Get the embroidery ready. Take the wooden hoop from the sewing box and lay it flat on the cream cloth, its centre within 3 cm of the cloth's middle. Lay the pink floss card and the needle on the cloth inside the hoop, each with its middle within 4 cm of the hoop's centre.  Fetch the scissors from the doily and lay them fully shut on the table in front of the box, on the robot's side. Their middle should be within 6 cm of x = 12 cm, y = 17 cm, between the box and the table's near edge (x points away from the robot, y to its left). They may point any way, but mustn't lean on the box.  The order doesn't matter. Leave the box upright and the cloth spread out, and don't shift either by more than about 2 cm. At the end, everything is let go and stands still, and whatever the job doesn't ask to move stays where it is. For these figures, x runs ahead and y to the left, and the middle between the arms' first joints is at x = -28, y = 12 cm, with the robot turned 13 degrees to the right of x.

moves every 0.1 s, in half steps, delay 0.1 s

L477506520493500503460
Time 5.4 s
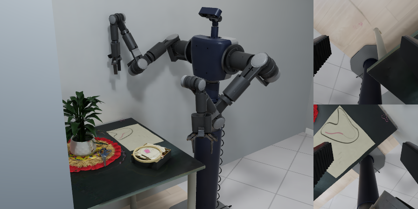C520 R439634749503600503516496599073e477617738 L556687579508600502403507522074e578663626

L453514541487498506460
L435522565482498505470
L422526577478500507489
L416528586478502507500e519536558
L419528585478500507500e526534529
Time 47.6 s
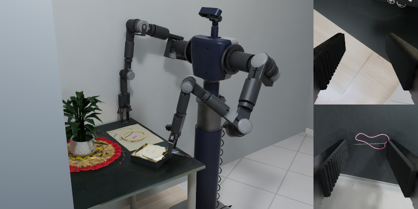C520 R446724767500600499432500426046e464559764 L519691595481598508538499592047e601654585

hold
R501500498
R499502497
R498504499
R500506500500498500500
R501506498
R501504498
R500504500500498500500
hold
R501504498500498500500
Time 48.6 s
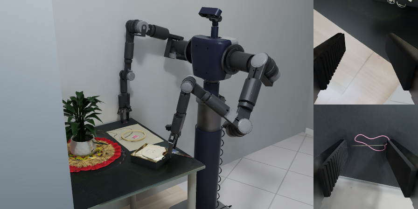C520 R446725767500600499434500425046e464560764 L519691595481598508538499592047e601654585

R501504496500496500500
hold
R501502498
R500502500
R500504500
R498504499
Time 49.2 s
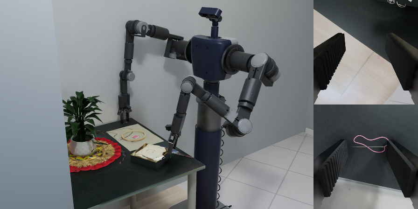C520 R446726766500600499435500424046e464560764 L519691595481598508538499592047e601654585

R500504500
R500500500
hold
hold
R500498500
R501496498
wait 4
R500498500500500500495
R500498500500500500495
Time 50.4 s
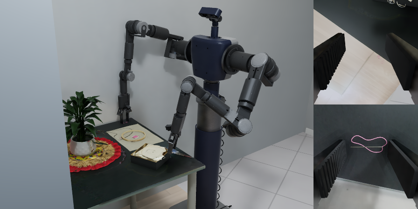C520 R445726766500600499435499424048e464560764 L519691595481598508538499592047e601654585

R500500500500500500495
R500500500500500500495
R500500500500500500495
R500500500500500500495
R500500500500500500495
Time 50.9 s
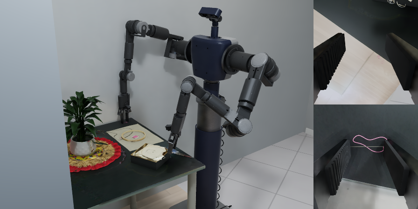C520 R445726766500600499435500424039e464560764 L519691595481598508538499592047e601654585

R500500500500500500495
R500500500500500500495
R500500500500500500495
R500500500500500500495
R498500499500500500509
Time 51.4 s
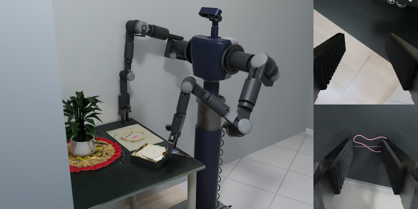C520 R446725766500600500435500424034e464560764 L519691595481598508538499592047e601654585

hold
hold
hold
R503476488
R506454473
R511460437497500498500
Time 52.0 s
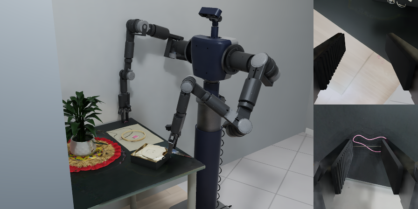C520 R446723764501600500435500424033e465558763 L519691595481598508538499592047e601654585

R520476410493500496500e526484483
R523488395493500496500
R525496394494498494500
R528500394493498496500
R530500395493500496500
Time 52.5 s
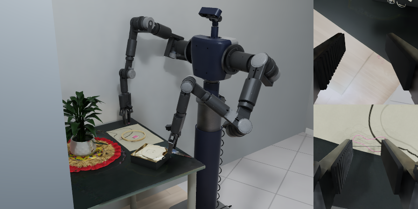C520 R452718740505600495434500424033e472555757 L519691595481598508538499592047e601654585

R530500395494498494500
R528502394496498495500
R522514416496498495500
R518526437e486536493
R511532469e480534501
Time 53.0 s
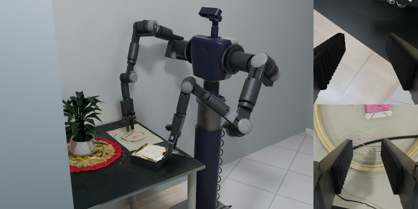C520 R459719715510599491435499424033e476561749 L519691595481598508538499592047e601654585

R508534491
R502520501
R502506501
hold
hold
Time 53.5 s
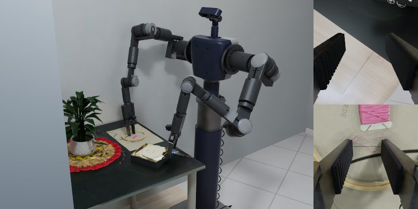C520 R461725712511599491435500424033e473566749 L519691595481598508538499592047e601654585

R499500502500502500514
R499500502500502500514
R500500500500500500511
R500500500
hold
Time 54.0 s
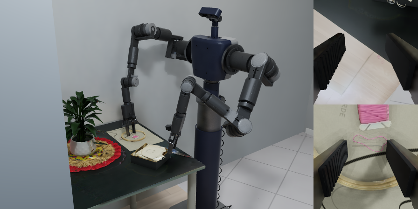C520 R461725712511599490435500424046e474565749 L519691595481598508538499592047e601654585

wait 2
R498476499
R497454501
R489438512502500504500
R484428523504500508500
R475426534508500513500e529434522
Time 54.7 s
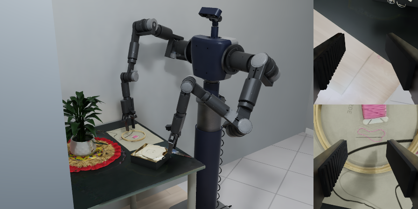C520 R460715715509599492435500424046e476558751 L519691595481598508538499592047e601654585

R472430542510500514500e530436523
R482446531506498509500
R483460522504500508500
R491480511
R497494501e497496508
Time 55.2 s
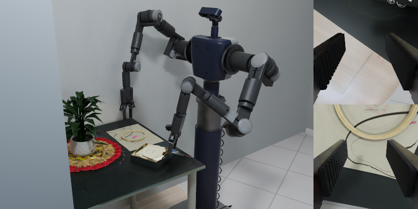C520 R454701723500600498435499424046e482545755 L519691595481598508538499592047e601654585

Re493500507
hold
hold
hold
hold
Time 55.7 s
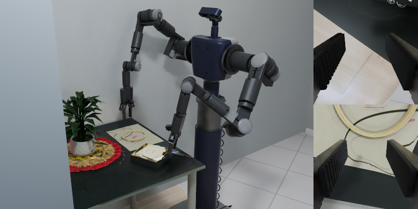C520 R454701723500600499435499424046e482545756 L519691595481598508538499592047e601654585

hold
hold
hold
hold
hold
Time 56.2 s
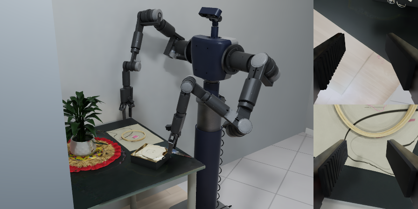C520 R454701723500600499435499424046e482545756 L519691595481598508538499592047e601654585

hold
hold
hold
hold
hold
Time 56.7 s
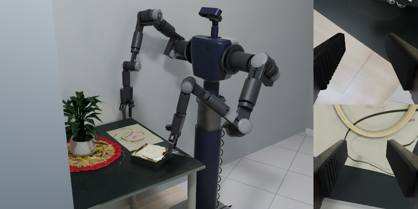C520 R454701723500600499435499424046e482545756 L519691595481598508538499592047e601654585

done
